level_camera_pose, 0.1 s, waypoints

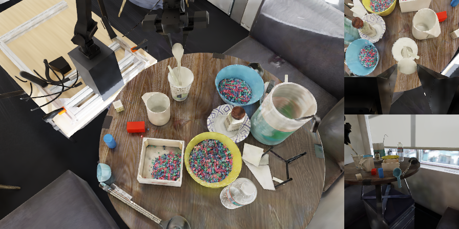R 22 526 507, 12 93 -33, -98 16 9, 30. Camera 744, 1 89 45, 100 -1 0
R505631377512593467402516509030

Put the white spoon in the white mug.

R505629377510593466401514509000
